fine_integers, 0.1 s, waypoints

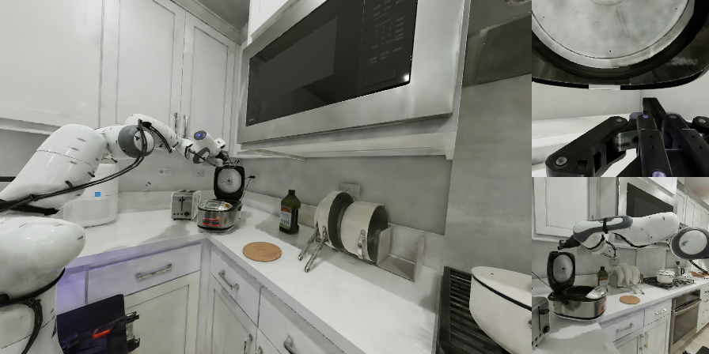R 744 475 429, 74 56 -36, -61 79 -3, 0. Camera 136 -618 381, 69 72 -3, 72 -69 7
74391,47471,42940,-6497,18484,4122,48

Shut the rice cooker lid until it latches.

76963,49591,43692,-5958,17904,4378,4
